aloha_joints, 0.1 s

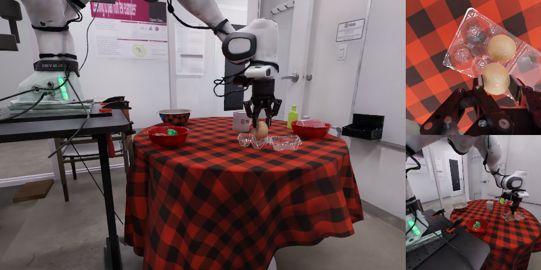R joints -16 60 -16 -81 21 141 62, 636 -335 84, 4 0 -100, 98 -19 4, 42. Camera 128 -961 248, 39 89 -24, 91 -41 0
[-0.272, 1.051, -0.275, -1.418, 0.365, 2.465, 1.084, 0.48]

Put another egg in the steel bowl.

[-0.179, 0.803, -0.314, -1.659, 0.313, 2.422, 1.094, 0.03]
